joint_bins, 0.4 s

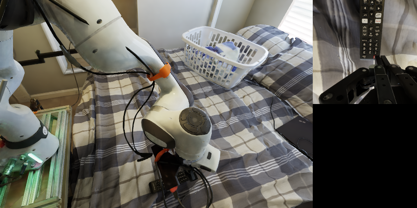R joints -13 29 -16 -118 28 149 -51, 536 -289 175, 13 5 -99, -2 100 5, 5. Camera 333 -471 779, 25 65 -72, 95 -32 4

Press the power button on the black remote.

127 136 130 133 132 131 127 18
